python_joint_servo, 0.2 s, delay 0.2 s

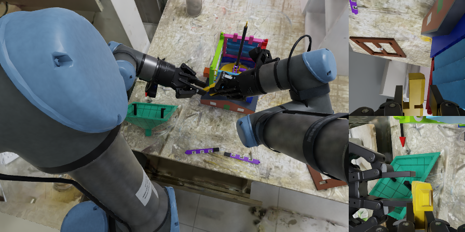R joints -60 -114 -128 4 131 46, 452 48 237, 3 76 -64, -6 -64 -76, 11. L joints -66 -106 -127 -69 37 -65, 469 89 218, 5 -86 -51, 97 16 -18, 28. Camera 91 7 885, 36 21 -91, 23 -96 -13
right.servo_j([-1.053, -1.983, -2.237, 0.073, 2.279, 0.801])
right.gripper.move(0.011)
left.servo_j([-1.149, -1.858, -2.210, -1.202, 0.638, -1.132])
left.gripper.move(0.028)

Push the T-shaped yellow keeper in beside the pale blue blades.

right.gripper.move(0.000)
left.servo_j([-1.104, -1.832, -2.187, -1.298, 0.661, -1.073])
